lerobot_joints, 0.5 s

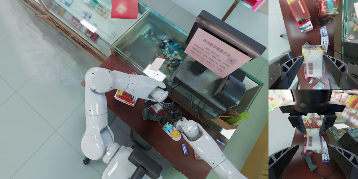R joints -1 -41 -22 -115 72 17 12, 359 53 246, 13 78 -61, 99 -17 0, 89. L joints -35 -58 47 -108 127 -39 46, 373 128 235, 1 0 -100, 99 -17 1, 67. Camera 111 84 1276, 24 18 -95, 60 -80 0
{"right_j1.pos": -1.2, "right_j2.pos": -40.8, "right_j3.pos": -21.5, "right_j4.pos": -114.9, "right_j5.pos": 71.5, "right_j6.pos": 17.5, "right_j7.pos": 11.9, "right_grip.pos": 99, "left_j1.pos": -35.0, "left_j2.pos": -58.4, "left_j3.pos": 46.9, "left_j4.pos": -108.5, "left_j5.pos": 126.7, "left_j6.pos": -39.0, "left_j7.pos": 46.4, "left_grip.pos": 75}

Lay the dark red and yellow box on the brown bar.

{"right_j1.pos": -4.1, "right_j2.pos": -46.4, "right_j3.pos": -21.4, "right_j4.pos": -111.2, "right_j5.pos": 71.7, "right_j6.pos": 16.4, "right_j7.pos": 9.2, "right_grip.pos": 55, "left_j1.pos": -35.0, "left_j2.pos": -58.4, "left_j3.pos": 46.9, "left_j4.pos": -108.5, "left_j5.pos": 126.6, "left_j6.pos": -39.0, "left_j7.pos": 46.4, "left_grip.pos": 50}
